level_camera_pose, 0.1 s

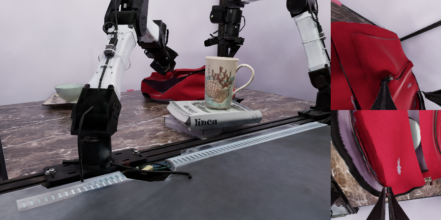R 254 103 1213, -12 99 -6, -32 2 95, 7. L 21 141 1209, 32 51 79, 64 -73 22, 0. Camera 269, 0 25 97, 100 1 0
R563526553488599494468502595007 L505535552532551579564427522000

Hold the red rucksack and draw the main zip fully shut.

R563526554487599494467501595000 L508544553533551579563425521000
